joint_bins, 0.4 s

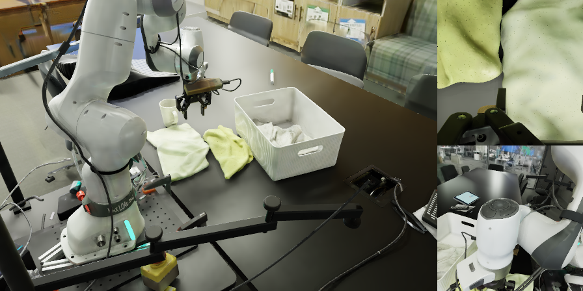R joints 28 25 10 -122 -8 148 -38, 446 361 145, 0 1 -100, -99 14 1, 69. Camera -144 -734 879, 44 69 -58, 84 -54 0

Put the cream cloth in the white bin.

138 137 127 124 125 141 140 215
